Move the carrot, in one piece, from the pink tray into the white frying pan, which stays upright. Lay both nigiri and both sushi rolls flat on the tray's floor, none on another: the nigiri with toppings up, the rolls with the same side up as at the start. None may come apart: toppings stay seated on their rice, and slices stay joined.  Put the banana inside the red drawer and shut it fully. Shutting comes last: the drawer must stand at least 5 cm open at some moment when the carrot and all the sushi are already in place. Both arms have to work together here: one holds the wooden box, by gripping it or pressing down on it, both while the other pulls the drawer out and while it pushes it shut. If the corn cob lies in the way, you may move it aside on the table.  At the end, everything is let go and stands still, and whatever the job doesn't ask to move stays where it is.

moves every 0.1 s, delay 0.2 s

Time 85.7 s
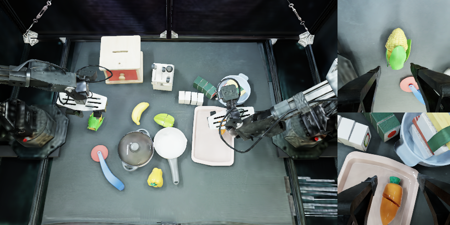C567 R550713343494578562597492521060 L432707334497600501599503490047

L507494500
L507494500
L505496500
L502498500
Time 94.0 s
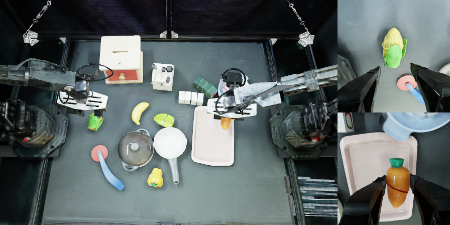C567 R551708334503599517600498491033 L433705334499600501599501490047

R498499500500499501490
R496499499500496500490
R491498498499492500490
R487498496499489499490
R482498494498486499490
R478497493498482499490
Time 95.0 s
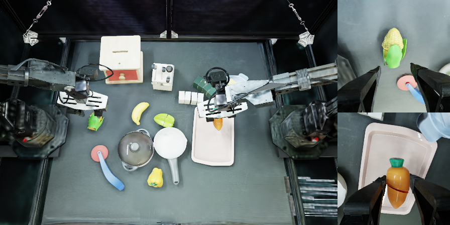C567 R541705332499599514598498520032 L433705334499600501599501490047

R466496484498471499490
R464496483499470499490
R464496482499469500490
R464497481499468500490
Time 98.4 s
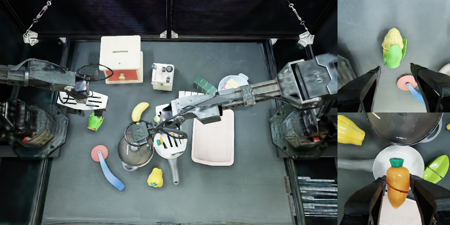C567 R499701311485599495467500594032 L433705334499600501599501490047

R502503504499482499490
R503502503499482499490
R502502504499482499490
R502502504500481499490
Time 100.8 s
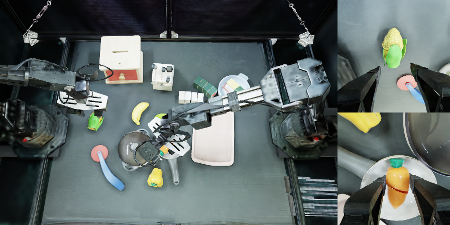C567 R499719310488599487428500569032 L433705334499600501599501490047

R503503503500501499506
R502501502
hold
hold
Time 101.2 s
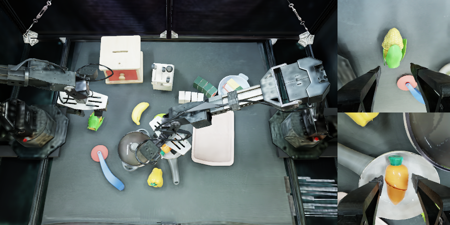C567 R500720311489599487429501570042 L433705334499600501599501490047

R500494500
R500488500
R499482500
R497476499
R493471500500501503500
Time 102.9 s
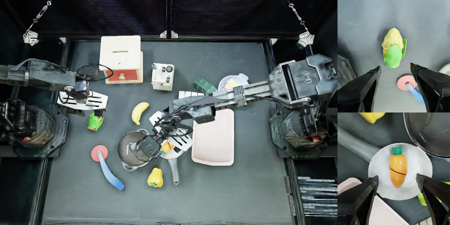C567 R501710311492599488429503570056 L433705334499600501599501490047

R498496500
R499498500
hold
hold
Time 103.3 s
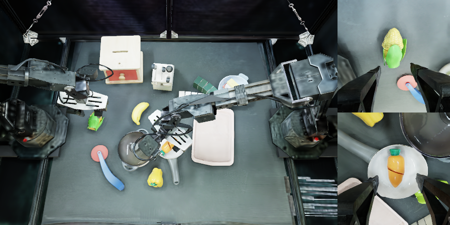C567 R500708311490599488429502570056 L433705334499600501599501490047

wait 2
R500499503500501500500
R502495512500507499500
R505488527500515498500
R508480544500524497500
R513476557500531496500
R518471565500536495500
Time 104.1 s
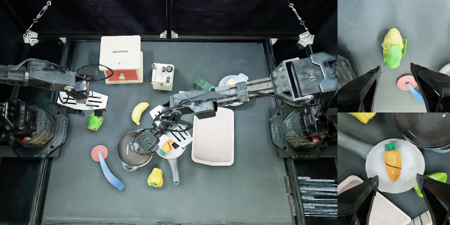C567 R501705316491599489438503578056 L433705334499600501599501490047

R524468570500540494500
R531466571500543494500
R537465571501545494500
R542465566501545494500
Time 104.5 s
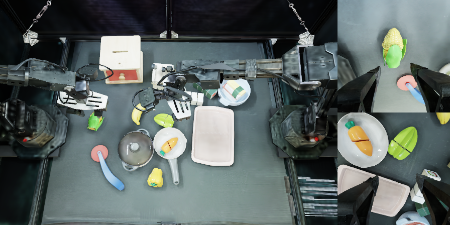C567 R508695338493599493479505598056 L433705334499600501599501490047

R544467560501543494500
R545470552501540495500
R543474544501536495500
R537478536501531496500
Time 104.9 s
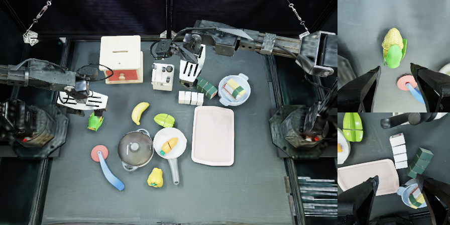C567 R521683360497600497535504594056 L433705334499600501599501490047

R529484526500524497500
R519490517500515498500
R509497508500507498500
R503501504
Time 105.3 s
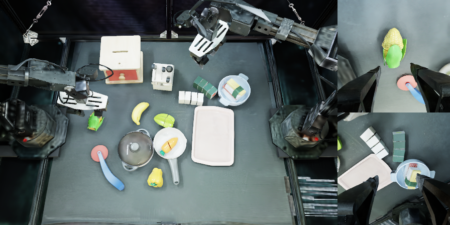C567 R533675371500600498566501575056 L433705334499600501599501490047

R501503503
R501503502
R500503501
R501503502
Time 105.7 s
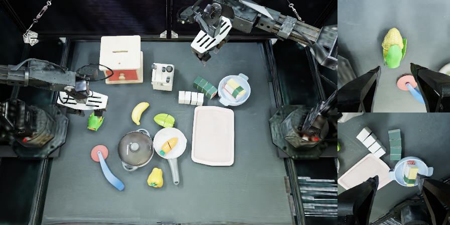C567 R534674372501600499569500573056 L433705334499600501599501490046

R501503502
R501503501
R500503501
R500502501
R500502500
R500502501
R500502500
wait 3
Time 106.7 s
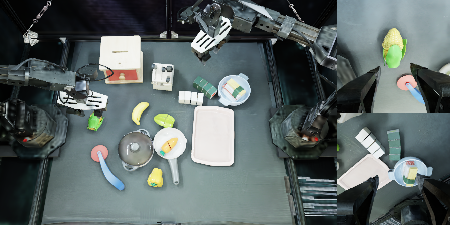C567 R534674372501600499569500572056 L433705334499600501599501490046

hold
R500507500500500500495
R500513501500500500495
R501518500
R502520499
R503521499499499499500
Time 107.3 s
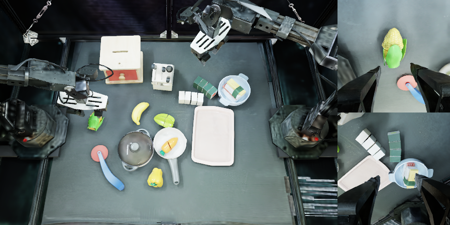C567 R534676373501600499569500572052 L433705334499600501599501490046

R502521499
R502518500
R503518499
R504519499
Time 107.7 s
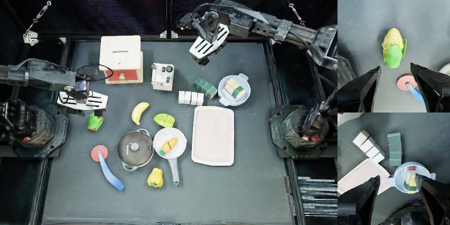C567 R534681373501600499569500573052 L433705334499600501599501490046

R504522499
R503522499500499499500
R503521499
R503521499
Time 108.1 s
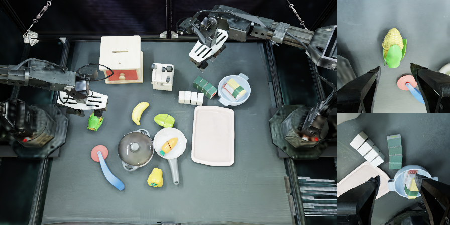C567 R534687373501600499569500573052 L433705334499600501599501490046

R503518498
R503518498499498499500
R503519499
R503521499
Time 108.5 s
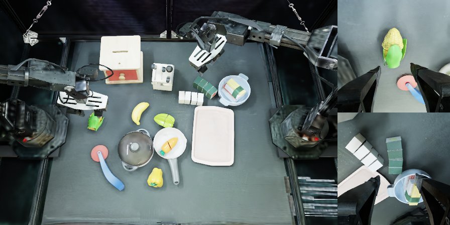C567 R534692373500600499568500573052 L433705334499600501599501490046

R504521499
R504521498
R503521499500498499500
R504518499
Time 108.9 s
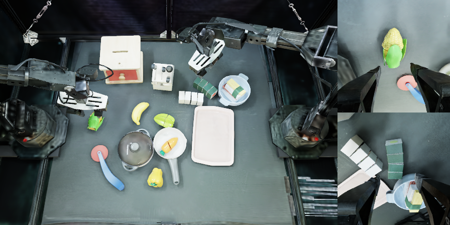C567 R534698373501600499568500574052 L433705334499600501599501490046

R503518498
R504518498
R504520498
R505521498
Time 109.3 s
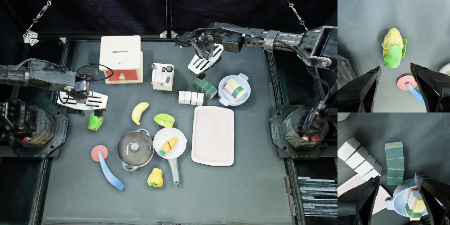C567 R534703373500600500567500574052 L433705334499600501599501490046

R505522498
R504521498
R504517498499498499500
R504517498
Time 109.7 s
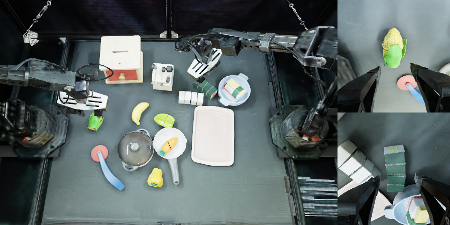C567 R534709373501600500567500574052 L433705334499600501599501490046

R504518498
R505520498
R505520498
R505520498
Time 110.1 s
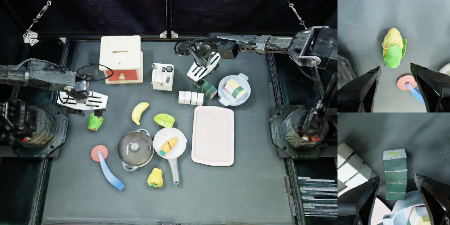C567 R534714374501600499566500575052 L433705334499600501599501490046

R504520498
R505513498
R505508497
R505504498499500499495
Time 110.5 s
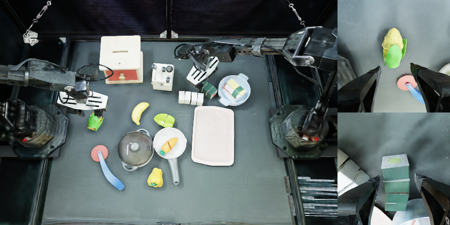C567 R534720374501600499566500575052 L433705334499600501599501490046

R506504497499500499495
R505503497
R504502497
R503501498
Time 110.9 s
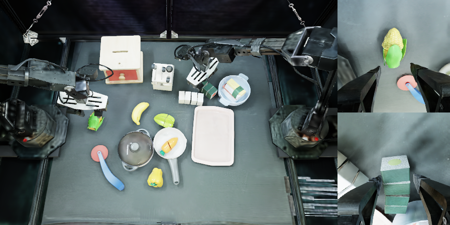C567 R534721374501600499566500575048 L433705334499600501599501490046

R502501499
hold
hold
hold
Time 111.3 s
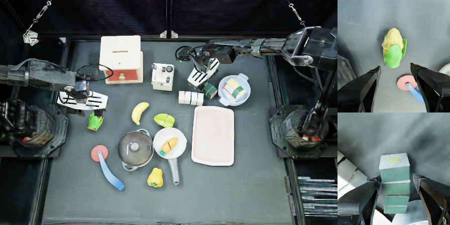C567 R535722373502600499566500575047 L433705334499600501599501490046

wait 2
R500499500500500500481
R500499500500500500481
R500499500501500500489
R500498501501500500493
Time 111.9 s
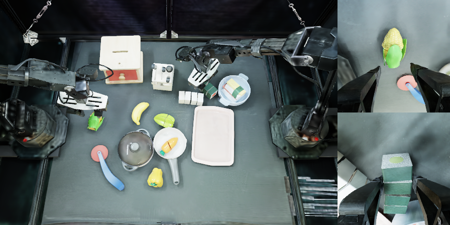C567 R535722373502600498566500575038 L433705334499600501599501490046

R500499500500500500493
R500499500500500500493
R497493502
R495489503
R491484505
R488482507
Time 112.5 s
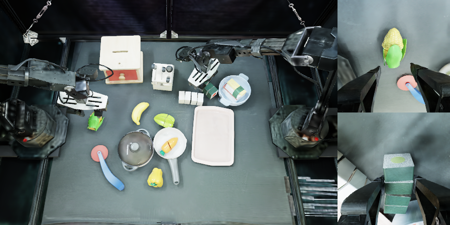C567 R536722373503600498566500575037 L433705334499600501599501490046

R488481507
R488481507
R487479508
R487480507
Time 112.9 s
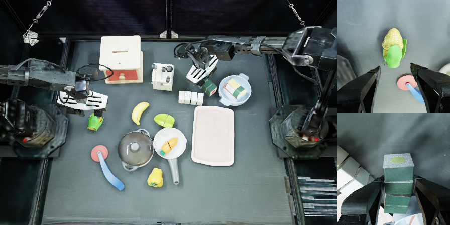C567 R534718374503600498566500575037 L433705334499600501599501490046

R489478506
R492478504
R493476504
R494476504
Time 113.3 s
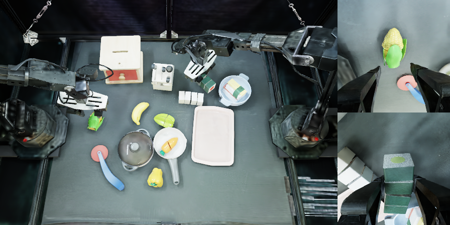C567 R532712375504600497566500576037 L433705334499600501599501490046

R494476503
R494483503
R494482503
R494480503
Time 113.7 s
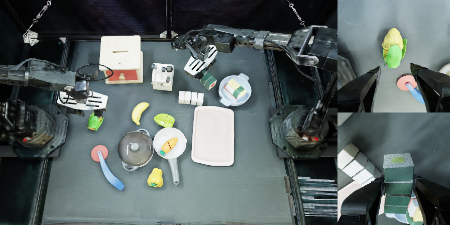C567 R532707375504600498566500576037 L433705334499600501599501490046

R494477503
R494476503
R494476503
R494482503502500503490
